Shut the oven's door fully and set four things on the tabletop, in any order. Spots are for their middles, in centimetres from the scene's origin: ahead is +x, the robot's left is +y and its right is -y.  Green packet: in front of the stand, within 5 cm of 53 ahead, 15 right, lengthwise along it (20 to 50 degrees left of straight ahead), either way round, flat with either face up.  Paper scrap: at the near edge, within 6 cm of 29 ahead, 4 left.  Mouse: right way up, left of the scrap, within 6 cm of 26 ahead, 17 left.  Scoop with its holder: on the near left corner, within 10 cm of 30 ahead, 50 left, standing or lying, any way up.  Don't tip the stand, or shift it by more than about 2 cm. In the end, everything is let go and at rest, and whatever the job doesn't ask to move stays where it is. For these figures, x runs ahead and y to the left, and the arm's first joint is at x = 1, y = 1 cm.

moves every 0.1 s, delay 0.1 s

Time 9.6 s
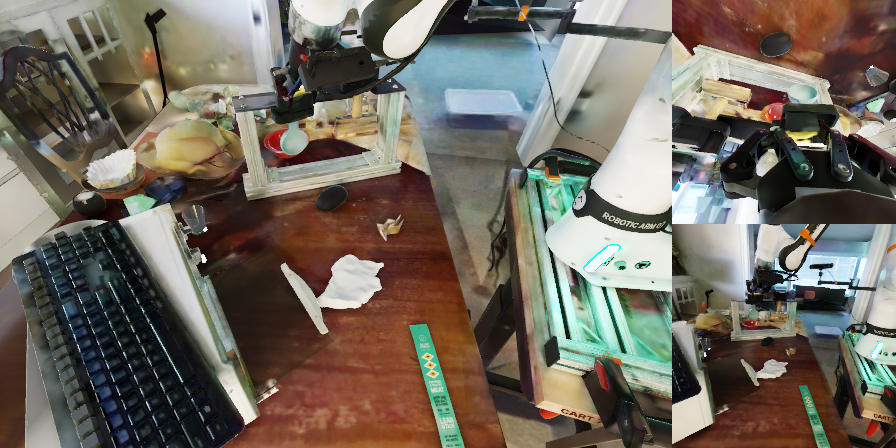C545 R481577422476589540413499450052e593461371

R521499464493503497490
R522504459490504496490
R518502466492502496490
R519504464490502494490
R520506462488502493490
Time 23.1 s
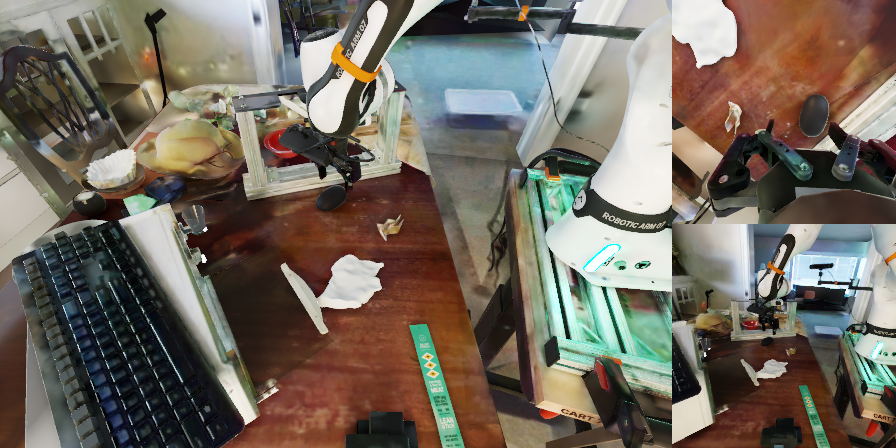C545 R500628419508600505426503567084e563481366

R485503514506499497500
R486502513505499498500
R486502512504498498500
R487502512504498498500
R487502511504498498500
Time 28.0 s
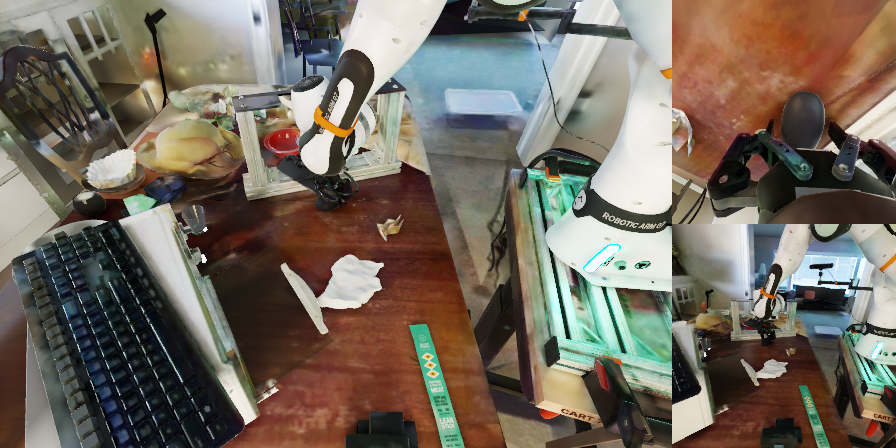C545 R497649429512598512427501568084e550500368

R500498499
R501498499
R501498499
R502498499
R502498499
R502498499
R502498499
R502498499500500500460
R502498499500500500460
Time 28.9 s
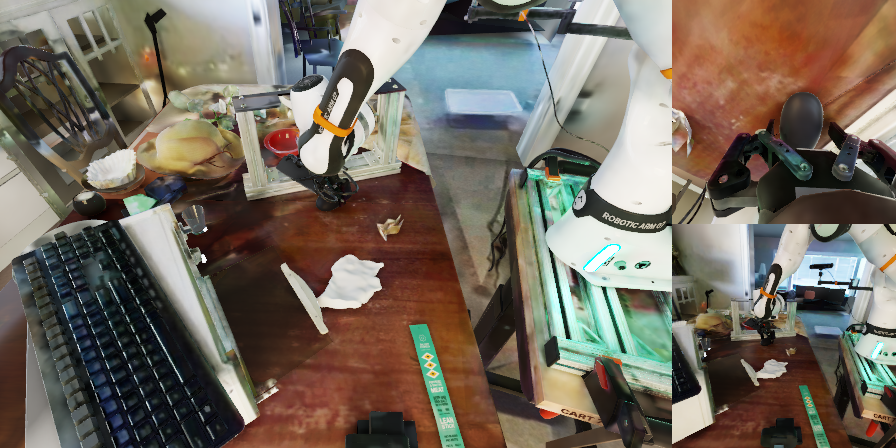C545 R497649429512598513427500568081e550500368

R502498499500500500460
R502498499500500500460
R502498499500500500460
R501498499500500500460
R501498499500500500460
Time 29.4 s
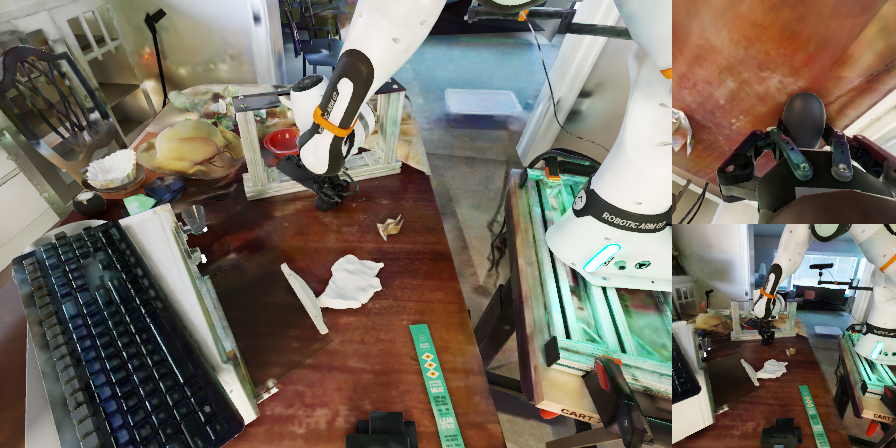C545 R497649429512598512427500568060e550500368

R501498499500500500460
hold
hold
hold
hold
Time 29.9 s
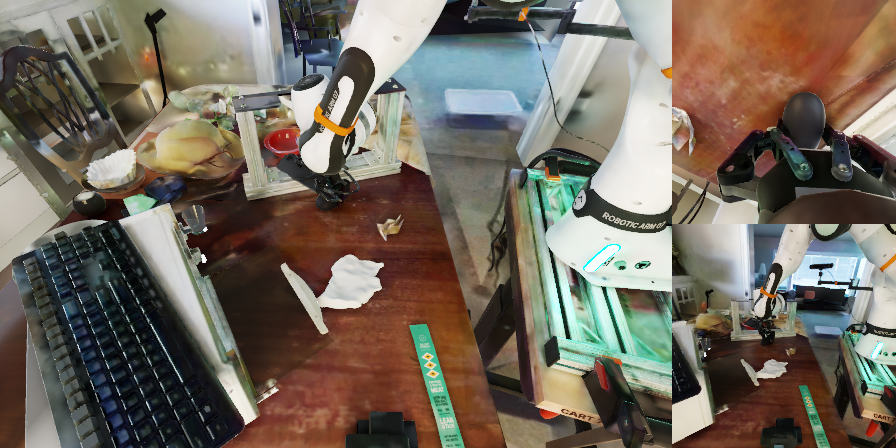C545 R498649429512599512427500568060e550499368

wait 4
R499482495500499500490
R499462490500498500490
R507459479500494500490
R518461468500490499490
R524472467500490498490
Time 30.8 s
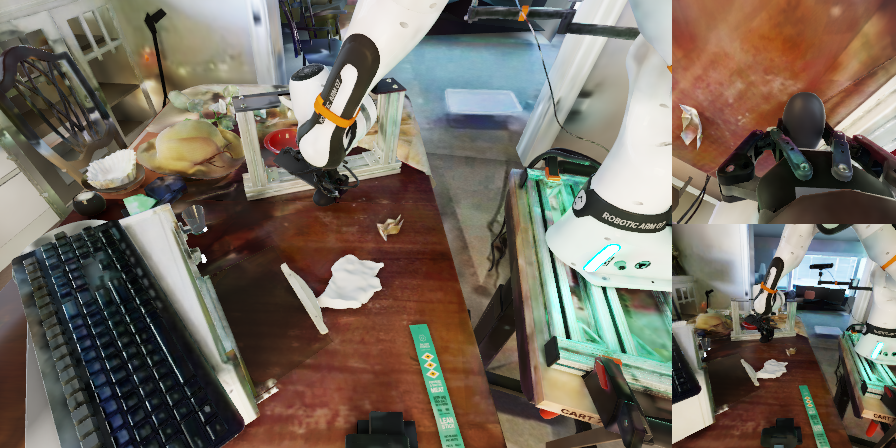C545 R496640424510599513424499565060e553493365

R531483466501488498490
R532491467501486499490
R533494468502485499490
R533495466502484500490
R532494465501484500490
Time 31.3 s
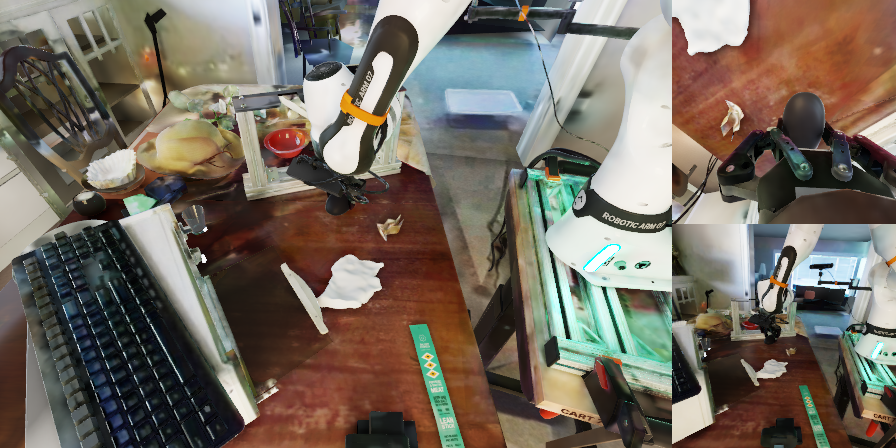C545 R505638411510599513416501554060e559485359

R531494463501484501490
R522493475501488501490
R521493474501488501490
R521493473501487501490
R523493469501485501490
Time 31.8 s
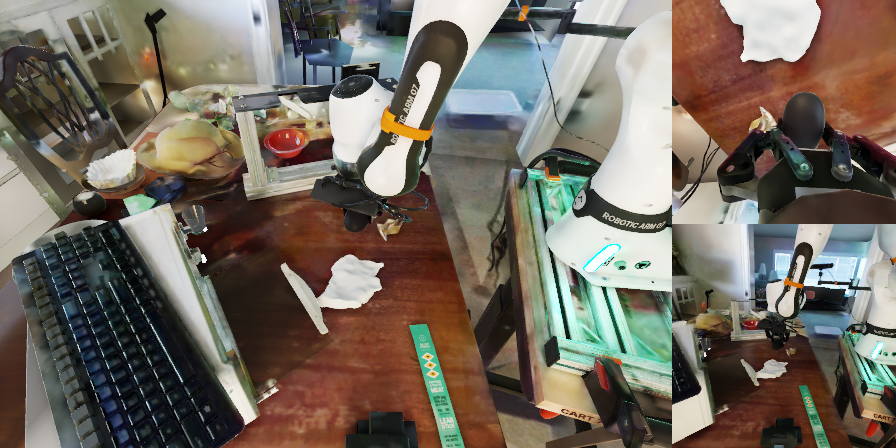C545 R515638398508598515408501539060e564479353

R517494477500489501490
R518494475500489501490
R518493474500488501490
R521494469501486502490
R516494476501489502490
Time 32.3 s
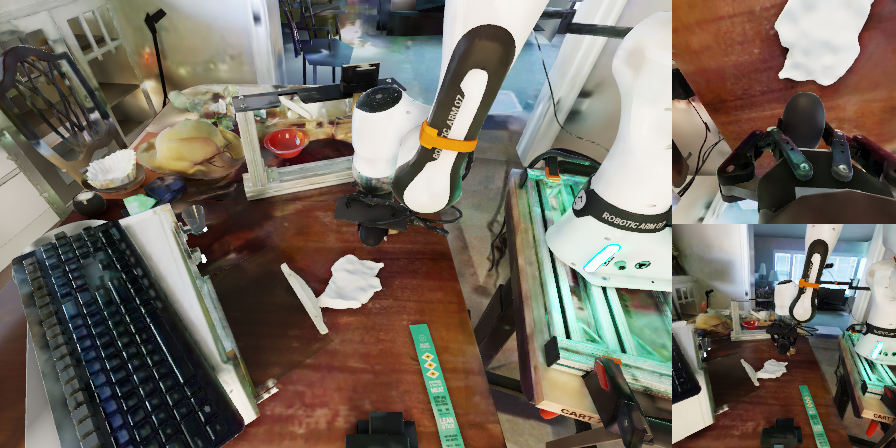C545 R523637386506599516403502525060e568476349

R517494474501488502490
R518494473500487501490
R520493469500486501490
R514493478500490501490
R515493476500489502490
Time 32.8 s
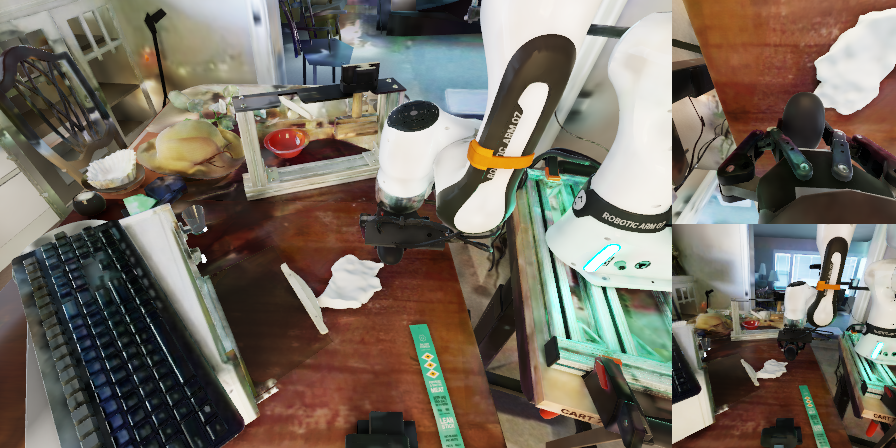C545 R532637373504599517400502509060e573473343

R515493474500488502490
R519494469500486502490
R513495476500489502490
R514495473500489502490
R514495472500488502490
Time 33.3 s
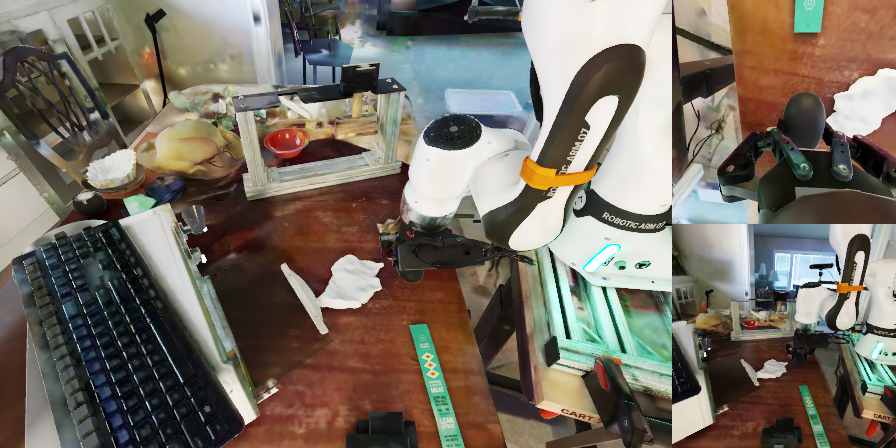C545 R541637361501599517400502492060e578471337

R517495468500487502490
R519500464500486502490
R518504465500487502490
R514506470499490502490
R506513481499494502490
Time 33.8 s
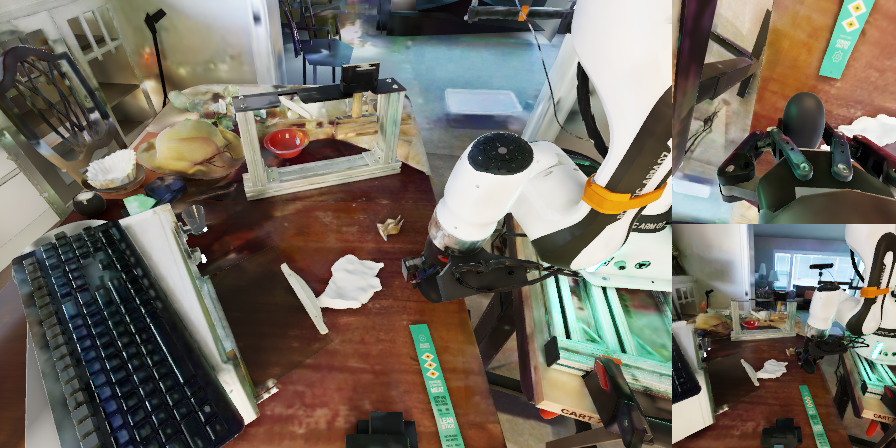C545 R549637350498599517403502476060e582471331

R499518492500498502490
R494521500
R491523504
R489520503
R488519501500501502490
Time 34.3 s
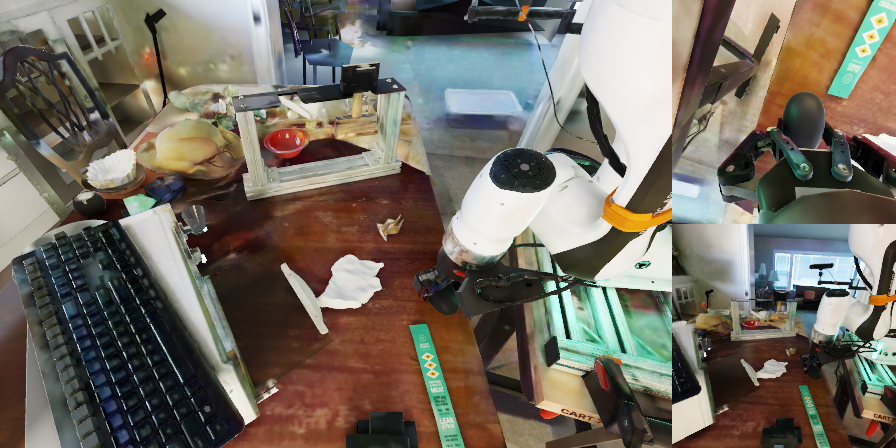C545 R553641347496599517404502470060e580474327

R488518499
R489518498
R489518499
R489517499
R489516499
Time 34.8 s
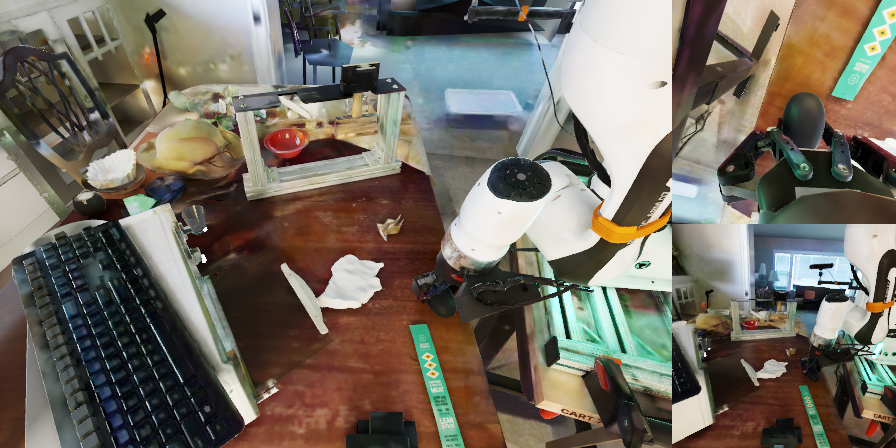C545 R552645347496599517405501469060e576478325

R489513498
R490511498
R490510497
R490509497
R490508497
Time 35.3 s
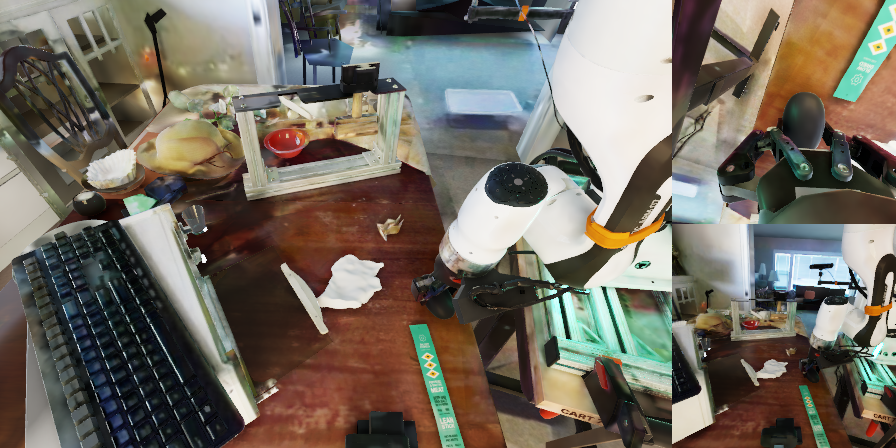C545 R552646347495598517405501470060e574480325

R491508499
R494506500
R497504500
R500501500500500500526
R501499499500499500526
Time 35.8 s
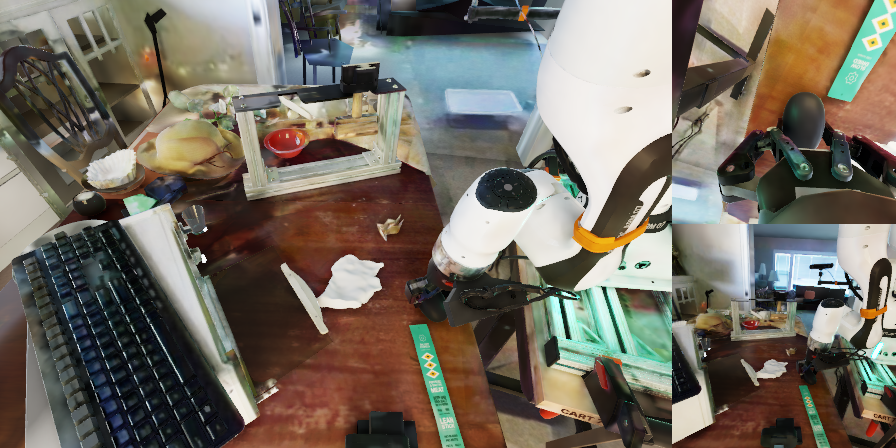C545 R549648347495599516404500471060e572482325

R501498499500499500526
R501498499500500500519
R501498500500500499510
R502498500
R502498500
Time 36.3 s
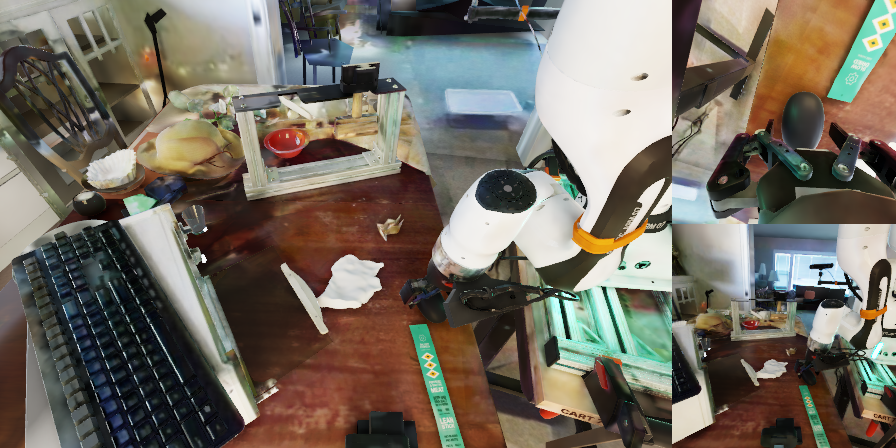C545 R549649347495599516404500471086e571483324

R502498500
R501498500
R502498500
R502498500
R502498500
R502498500
R501498500
R501498500
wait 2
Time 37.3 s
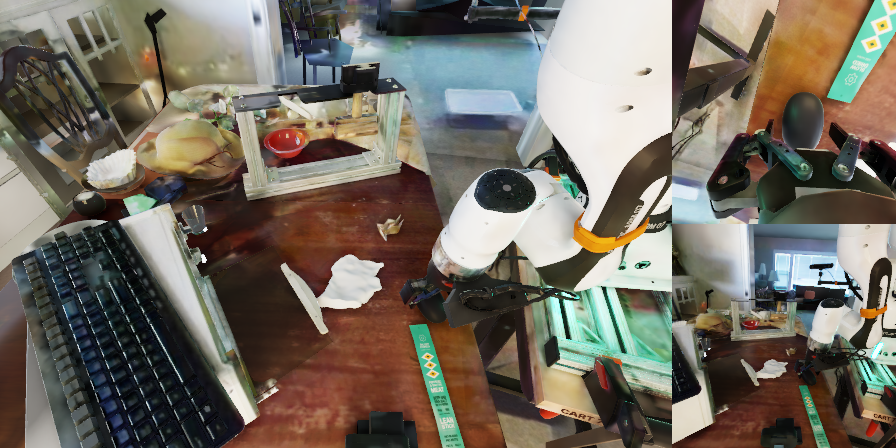C545 R550648346496599516404500471086e572482325

hold
hold
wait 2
R500479497
R502457493
R501445479499502501476
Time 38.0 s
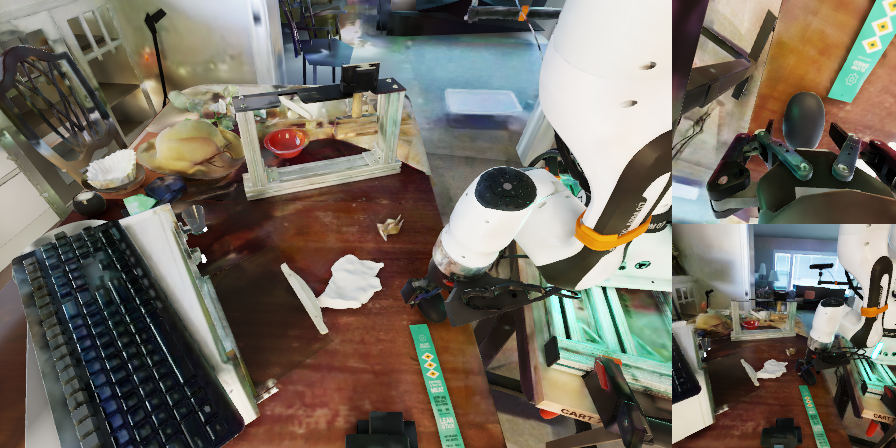C545 R549646347496598517404502471086e577478326

R502440464496504501476
R504451449493505500479
R504465445492506499489
R501476451492508499500
R496484454493510499500
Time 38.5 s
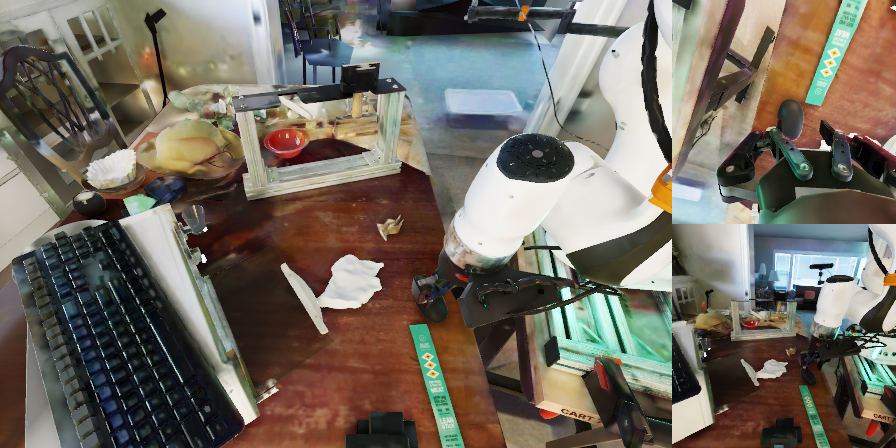C545 R550629333498599512404501473061e595465330

R490488454494511500500
R486490453494511500500
R487493461496509501500
R489495464496508501500
R490496469497508501500
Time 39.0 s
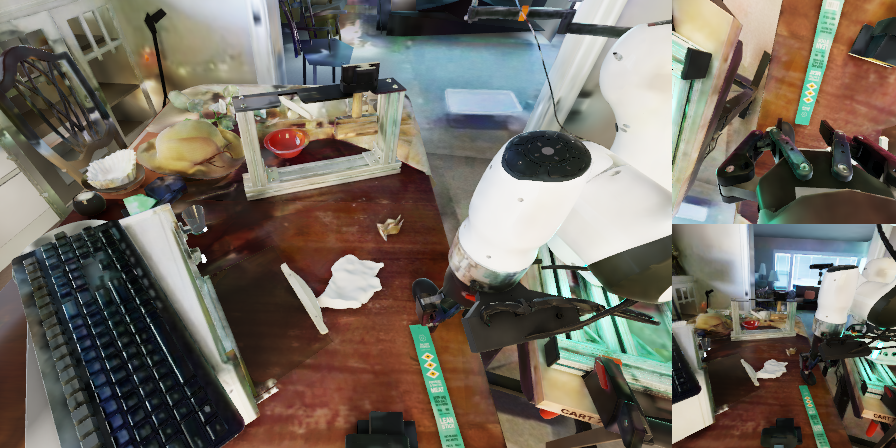C545 R548626320500600506402501480061e599462333

R491497471497508501500
R491497474497508501500
R491498477498507501500
R491498481498507501500
R491499483498506501500
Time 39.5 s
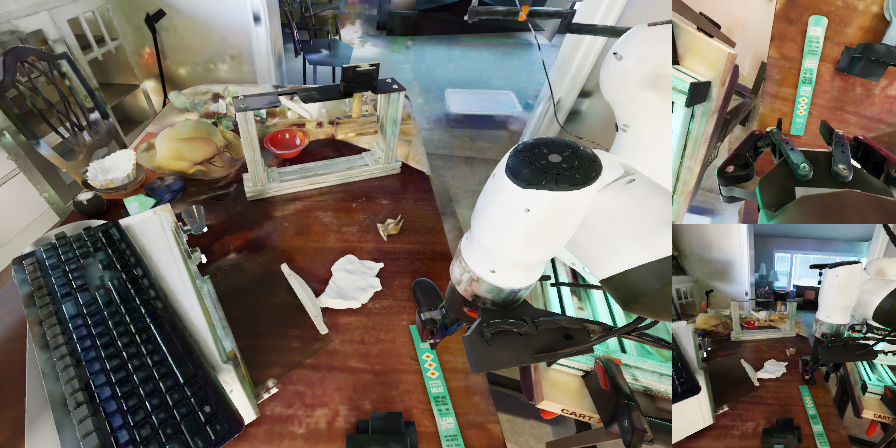C545 R547624312500600502401501485061e600462332

R492499484498506501500
R492499484498506500500
R492499485499506500500
R492500488499505500500
R493501491499505501500
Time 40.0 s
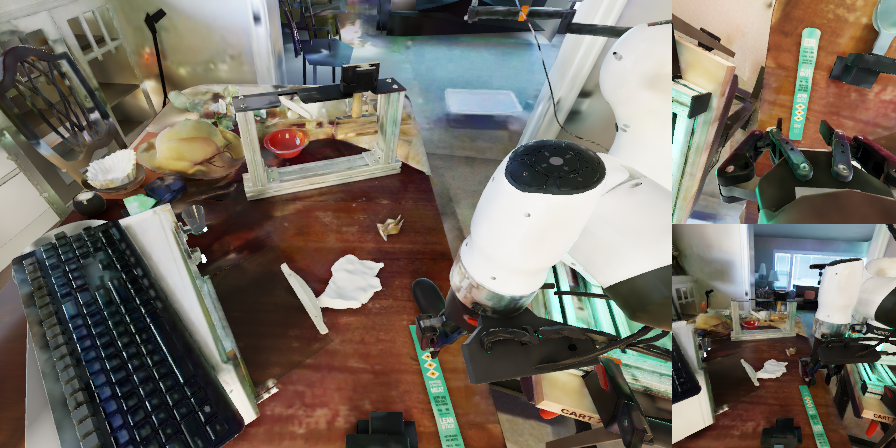C545 R546624308501600501401501486061e600462332

R494501493499505501500
R494502494500504501500
R493502495500504501500
R493502495500504501500
R494502495500504501500
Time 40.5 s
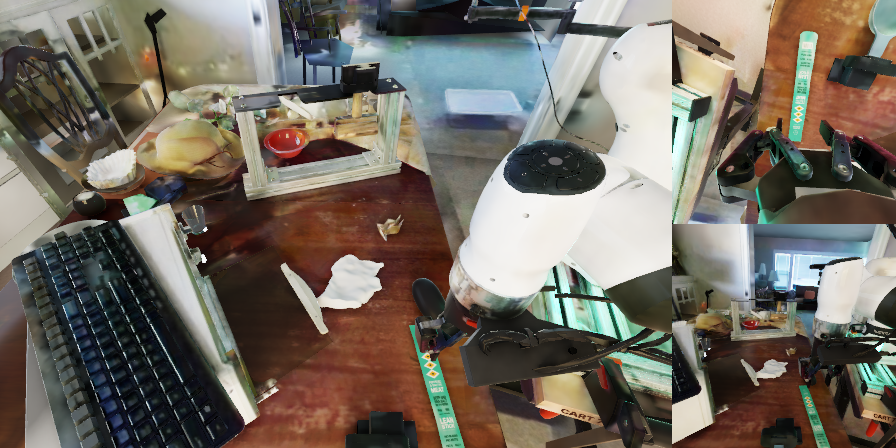C545 R546623307501600500401501488061e600462332

R495503497
R497503499
R498504501
R499503502
R499502502
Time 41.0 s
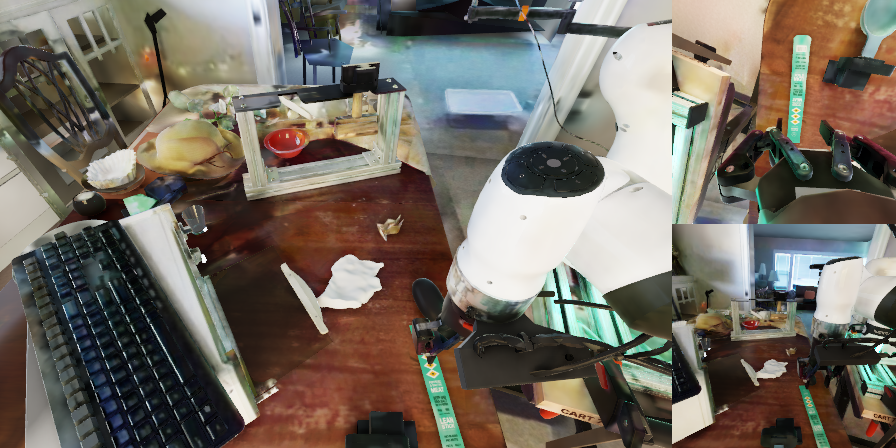C545 R544624306501600500400501491061e600463331

R500501501
hold
hold
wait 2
R500514496
R500528493
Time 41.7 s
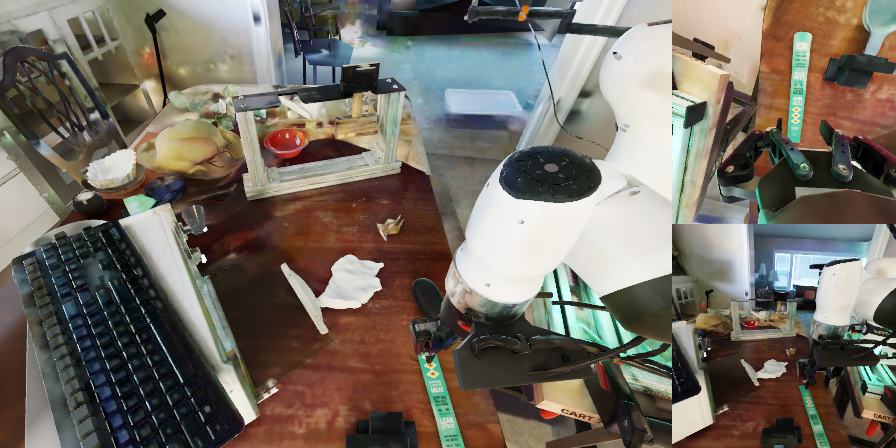C545 R545624306501600500400501492061e598464329

R498532494
R495540497502497502500
R493542498502497502500
R493540497501497502500
R493530499
